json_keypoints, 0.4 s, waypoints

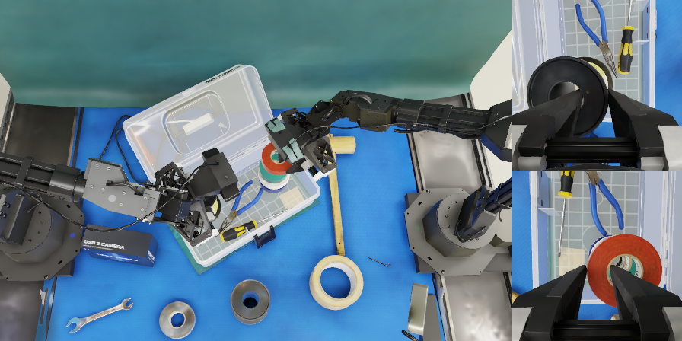R 117 -87 146, -17 43 -89, 84 53 10, 22. L 13 82 189, 31 -31 -90, -87 -48 -13, 23. Camera -282 2 1018, 40 -2 -91, -2 -100 2
{"right": {"points": [136.5, -137.7, 253.2, 98.8, -97.7, 144.4, 134.4, -75.4, 148.5]}, "left": {"points": [-24.4, 119.6, 296.5, -6.0, 71.8, 185.8, 31.3, 92.3, 191.5]}}

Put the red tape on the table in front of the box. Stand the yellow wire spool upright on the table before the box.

{"right": {"points": [68.4, -142.6, 251.3, 33.4, -103.5, 142.9, 48.4, -90.4, 144.7]}, "left": {"points": [-89.1, 118.7, 296.8, -66.4, 74.3, 187.3, -48.0, 81.7, 189.9]}}
